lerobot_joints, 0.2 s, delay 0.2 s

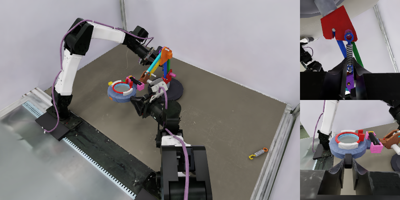R joints 37 60 12 59 -43 15, 159 -31 211, 16 98 12, 98 -14 -16, 16. L joints -11 123 95 -27 53 -101, 458 56 164, 17 -85 -50, 91 -6 42, 12. Camera -230 -399 776, 54 42 -73, 60 -80 -1
{"right_j1.pos": 37.1, "right_j2.pos": 60.5, "right_j3.pos": 11.6, "right_j4.pos": 58.9, "right_j5.pos": -42.9, "right_j6.pos": 14.9, "right_grip.pos": 19, "left_j1.pos": -10.8, "left_j2.pos": 122.9, "left_j3.pos": 94.5, "left_j4.pos": -27.1, "left_j5.pos": 53.1, "left_j6.pos": -101.3, "left_grip.pos": 14}

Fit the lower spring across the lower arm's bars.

{"right_j1.pos": 37.1, "right_j2.pos": 60.5, "right_j3.pos": 11.6, "right_j4.pos": 58.9, "right_j5.pos": -42.9, "right_j6.pos": 14.9, "right_grip.pos": 0, "left_j1.pos": -10.6, "left_j2.pos": 123.6, "left_j3.pos": 95.1, "left_j4.pos": -28.0, "left_j5.pos": 52.7, "left_j6.pos": -100.9, "left_grip.pos": 0}
